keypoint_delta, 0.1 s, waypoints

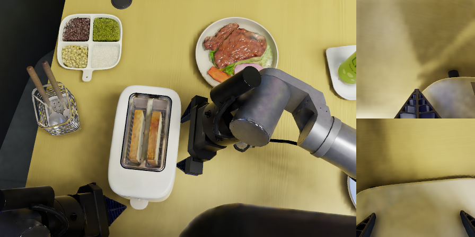R 7 825 161, -40 92 -4, -9 -9 -99, 100. L -127 865 19, 48 87 14, -22 -3 97, 0. Camera 900, 0 97 25, 100 0 0

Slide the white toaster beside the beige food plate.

R494499500498499504497498495 L499502497500499502501498502
